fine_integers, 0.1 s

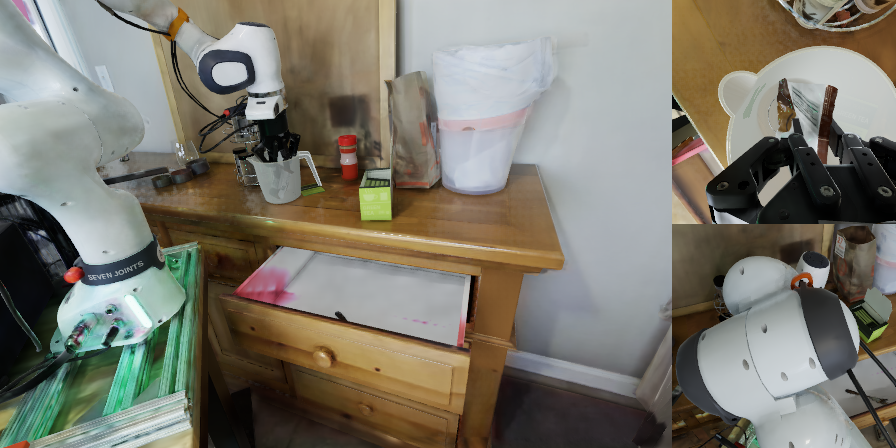R 342 267 76, 4 18 -98, 93 35 11, 30. Camera 220 -598 344, 26 85 -46, 94 -33 -9
34235,26694,7600,-17304,-25230,-2707,3029

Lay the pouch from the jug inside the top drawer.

33641,26328,7945,-17179,-24778,-719,2955
